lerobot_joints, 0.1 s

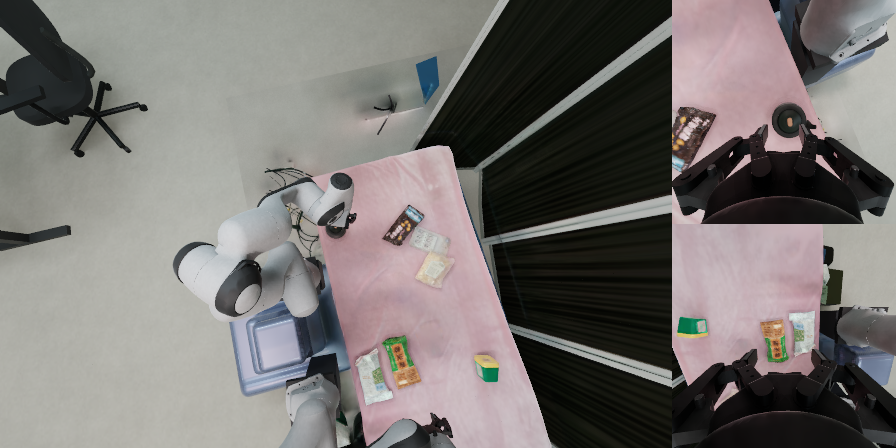R joints 0 -41 0 -154 0 112 45, 321 -249 314, -2 0 -100, -100 0 2, 85. L joints 14 -31 43 -168 20 131 100, 190 451 145, -5 -20 -98, -94 33 -2, 50. Camera 140 240 1273, 3 18 -98, 99 -17 0
{"right_j1.pos": 0.5, "right_j2.pos": -41.4, "right_j3.pos": 0.0, "right_j4.pos": -154.5, "right_j5.pos": 0.2, "right_j6.pos": 111.7, "right_j7.pos": 45.1, "right_grip.pos": 100, "left_j1.pos": 14.2, "left_j2.pos": -31.1, "left_j3.pos": 42.6, "left_j4.pos": -168.0, "left_j5.pos": 20.4, "left_j6.pos": 131.0, "left_j7.pos": 99.6, "left_grip.pos": 59}

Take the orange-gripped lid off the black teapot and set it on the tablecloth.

{"right_j1.pos": 0.5, "right_j2.pos": -41.4, "right_j3.pos": 0.0, "right_j4.pos": -154.5, "right_j5.pos": 0.2, "right_j6.pos": 111.7, "right_j7.pos": 45.1, "right_grip.pos": 100, "left_j1.pos": 14.4, "left_j2.pos": -29.3, "left_j3.pos": 43.0, "left_j4.pos": -168.6, "left_j5.pos": 21.9, "left_j6.pos": 132.7, "left_j7.pos": 100.4, "left_grip.pos": 59}
